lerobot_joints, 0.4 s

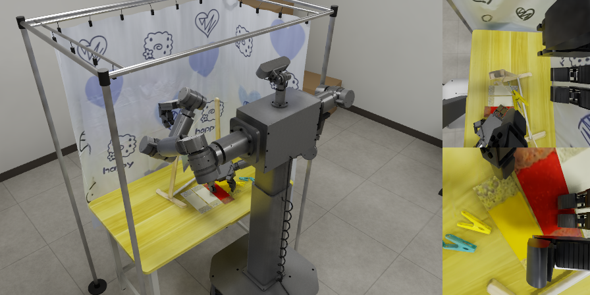R joints -101 115 -128 65 2 -11 130, 364 -25 37, -9 -22 -97, -91 -38 17, 84, tips -60 -46 148, -84 -141 146, -60 -161 144, -6 -90 64. L joints -150 -86 -50 110 4 -104 147, 487 174 475, -28 -14 -95, 83 47 -31, 53, tips -58 80 131, -67 140 126, -44 165 129, -11 105 32. Camera -910 1076 1458, 63 -53 -56, -65 -76 0
{"right_j1.pos": -100.7, "right_j2.pos": 115.2, "right_j3.pos": -127.8, "right_j4.pos": 65.4, "right_j5.pos": 2.3, "right_j6.pos": -11.0, "right_j7.pos": 130.3, "right_grip.pos": 68, "right_thumb_x.pos": -59.6, "right_thumb_y.pos": -45.9, "right_thumb_z.pos": 147.6, "right_index_x.pos": -83.7, "right_index_y.pos": -140.9, "right_index_z.pos": 145.8, "right_middle_x.pos": -60.0, "right_middle_y.pos": -160.9, "right_middle_z.pos": 143.6, "right_ring_x.pos": -5.6, "right_ring_y.pos": -90.3, "right_ring_z.pos": 64.2, "left_j1.pos": -149.6, "left_j2.pos": -86.1, "left_j3.pos": -50.4, "left_j4.pos": 110.2, "left_j5.pos": 3.7, "left_j6.pos": -103.7, "left_j7.pos": 147.2, "left_grip.pos": 41, "left_thumb_x.pos": -57.5, "left_thumb_y.pos": 79.8, "left_thumb_z.pos": 130.7, "left_index_x.pos": -66.7, "left_index_y.pos": 140.3, "left_index_z.pos": 126.3, "left_middle_x.pos": -43.8, "left_middle_y.pos": 164.6, "left_middle_z.pos": 129.3, "left_ring_x.pos": -11.2, "left_ring_y.pos": 104.9, "left_ring_z.pos": 32.1}

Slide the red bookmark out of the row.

{"right_j1.pos": -105.8, "right_j2.pos": 115.5, "right_j3.pos": -128.5, "right_j4.pos": 70.2, "right_j5.pos": -0.4, "right_j6.pos": -12.7, "right_j7.pos": 129.4, "right_grip.pos": 70, "right_thumb_x.pos": -59.6, "right_thumb_y.pos": -45.9, "right_thumb_z.pos": 147.6, "right_index_x.pos": -83.3, "right_index_y.pos": -140.3, "right_index_z.pos": 145.6, "right_middle_x.pos": -59.8, "right_middle_y.pos": -160.7, "right_middle_z.pos": 143.5, "right_ring_x.pos": -5.7, "right_ring_y.pos": -90.2, "right_ring_z.pos": 63.8, "left_j1.pos": -149.6, "left_j2.pos": -86.1, "left_j3.pos": -50.4, "left_j4.pos": 110.2, "left_j5.pos": 3.7, "left_j6.pos": -103.7, "left_j7.pos": 147.2, "left_grip.pos": 43, "left_thumb_x.pos": -57.5, "left_thumb_y.pos": 80.0, "left_thumb_z.pos": 130.5, "left_index_x.pos": -66.7, "left_index_y.pos": 140.3, "left_index_z.pos": 126.3, "left_middle_x.pos": -43.7, "left_middle_y.pos": 164.5, "left_middle_z.pos": 129.3, "left_ring_x.pos": -11.2, "left_ring_y.pos": 104.9, "left_ring_z.pos": 32.2}
